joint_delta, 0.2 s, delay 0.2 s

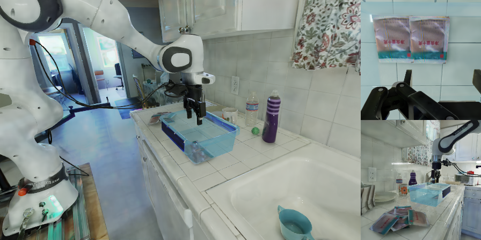R joints -45 12 35 -116 -7 125 0, 575 -110 130, 0 1 -100, 10 99 1, 83. Camera 156 -695 438, 47 79 -38, 84 -53 -7

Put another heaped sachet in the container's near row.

R511428542451565515443505
